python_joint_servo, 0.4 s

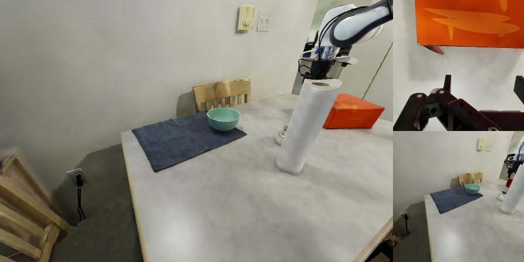R joints -54 49 45 -89 -40 121 -64, 654 -232 121, -2 -2 -100, -90 44 1, 80. Camera 257 599 373, 77 -39 -51, -47 -88 -2
arm.servo_j([-0.945, 0.863, 0.784, -1.553, -0.695, 2.108, -1.110])
arm.gripper.move(0.080)

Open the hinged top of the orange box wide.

arm.servo_j([-0.482, 1.108, 0.549, -0.923, -0.856, 1.737, -1.062])
